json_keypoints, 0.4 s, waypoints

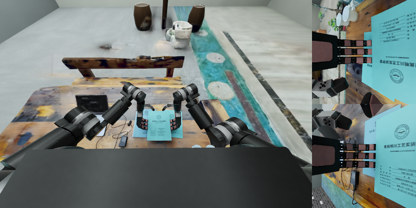R 515 -68 188, 75 24 -61, -66 20 -73, 117, tips -37 85 167, 82 204 221, 79 233 197, 77 252 165. L 517 28 186, 78 -29 -56, 62 17 77, 118, tips -32 -92 165, 69 -214 207, 65 -237 178, 60 -259 149. Base. Camera 112 2 963, 55 0 -84, -1 -100 0
{"right": {"points": [425.1, -96.4, 261.4, 560.3, -81.3, 237.4, 470.2, -53.8, 137.9], "thumb": [-37.0, 84.6, 166.5], "index": [82.1, 204.4, 220.6], "middle": [79.3, 233.5, 197.0], "ring": [77.3, 252.4, 164.6]}, "left": {"points": [424.2, 61.9, 253.2, 559.9, 39.4, 238.3, 474.6, 15.7, 132.9], "thumb": [-32.3, -91.6, 164.6], "index": [68.7, -214.5, 207.0], "middle": [64.7, -236.9, 178.3], "ring": [60.5, -259.3, 149.5]}, "base": [0.0, 0.0, 0.000]}

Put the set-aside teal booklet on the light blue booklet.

{"right": {"points": [425.1, -96.3, 261.4, 560.3, -81.2, 237.4, 470.3, -53.7, 138.1], "thumb": [-37.1, 84.8, 166.1], "index": [81.5, 204.8, 220.9], "middle": [79.6, 233.2, 196.8], "ring": [77.2, 252.6, 164.7]}, "left": {"points": [424.1, 61.7, 253.2, 559.8, 39.5, 238.2, 474.6, 15.6, 133.0], "thumb": [-32.4, -91.7, 164.4], "index": [68.5, -214.6, 207.1], "middle": [64.4, -236.8, 178.2], "ring": [60.1, -259.4, 149.7]}, "base": [-0.3, 20.2, 0.000]}
